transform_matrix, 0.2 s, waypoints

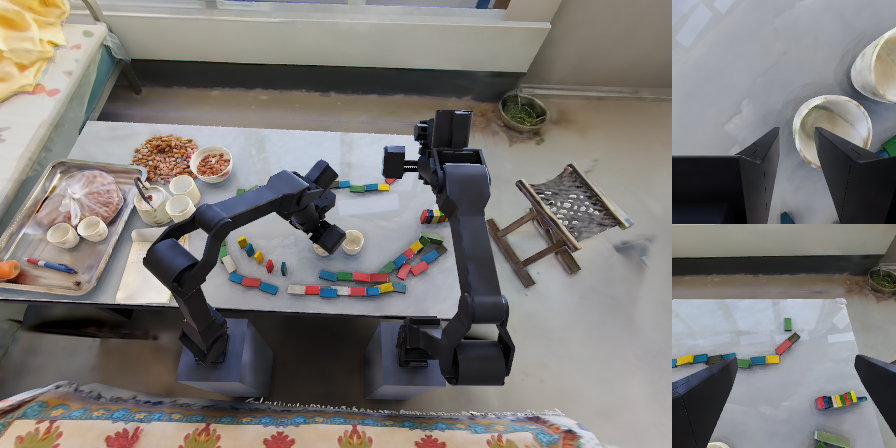R 349 -227 272, 76 0 -65, 0 -100 0, 86. L 276 5 59, 14 -17 -98, -64 -77 5, 26. Camera -149 -39 845, 50 -1 -87, 2 -100 2
right matrix: 0.646 -0.002 0.763 0.349 -0.005 -1.000 0.001 -0.227 0.763 -0.004 -0.646 0.272; gripper: 0.086
left matrix: 0.756 -0.640 0.139 0.276 -0.618 -0.767 -0.173 0.005 0.217 0.045 -0.975 0.059; gripper: 0.026

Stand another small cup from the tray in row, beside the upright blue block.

right matrix: 0.645 -0.002 0.764 0.349 -0.003 -1.000 0.001 -0.227 0.764 -0.003 -0.645 0.272
left matrix: 0.755 -0.640 0.140 0.276 -0.618 -0.767 -0.174 0.005 0.219 0.045 -0.975 0.074; gripper: 0.025
